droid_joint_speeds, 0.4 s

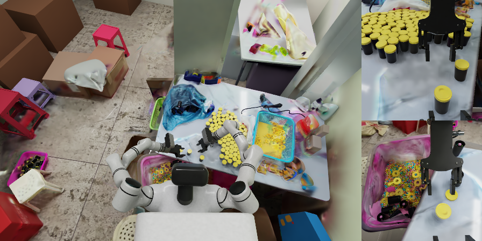R joints 55 92 -116 -43 -87 -78 90, 380 -112 89, -8 49 -87, 98 17 1, 45. L joints -38 -98 129 62 74 44 -104, 358 3 55, 13 -74 -66, -98 -17 0, 45. Camera -142 38 1332, 51 -1 -86, 2 -100 3

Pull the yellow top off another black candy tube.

[0.03, 0.09, -0.05, -0.11, -0.06, 0.09, 0.18, 0.28, 0.02, -0.20, -0.11, -0.26, -0.11, 0.03, 0.32, 0.29]
